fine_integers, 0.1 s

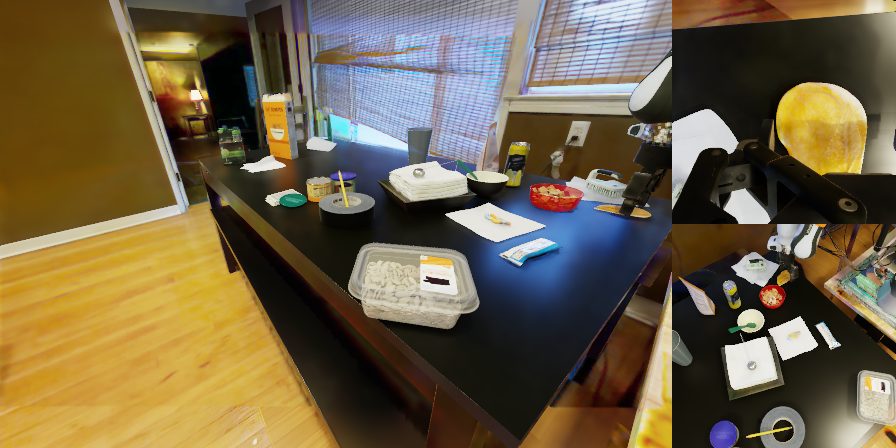R 201 -470 17, 1 1 -100, 14 99 2, 88. Camera 167 504 330, 71 -54 -45, -62 -78 -5
20129,-47041,1679,2236,31209,238,8767

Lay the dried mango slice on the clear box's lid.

20446,-47875,655,2050,31324,-51,8761
